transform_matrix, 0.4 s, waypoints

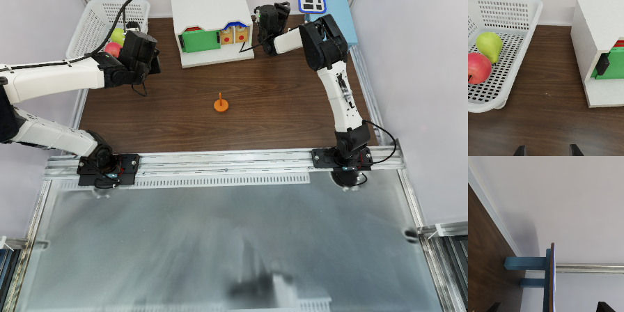R 612 -255 103, 85 -52 -9, 5 -8 100, 67. L 317 255 171, 85 12 -51, 13 -99 -2, 30. Camera -291 -23 746, 39 -1 -92, -3 -100 0
right matrix: 0.522 0.050 0.851 0.612 0.852 -0.085 -0.517 -0.255 0.046 0.995 -0.087 0.103; gripper: 0.067
left matrix: 0.508 0.132 0.851 0.317 0.053 -0.991 0.123 0.255 0.860 -0.017 -0.510 0.171; gripper: 0.030

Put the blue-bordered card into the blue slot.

right matrix: 0.716 0.015 0.698 0.622 0.698 0.006 -0.716 -0.310 -0.015 1.000 -0.006 0.107; gripper: 0.068
left matrix: 0.514 0.143 0.846 0.317 0.063 -0.990 0.129 0.255 0.856 -0.013 -0.517 0.171
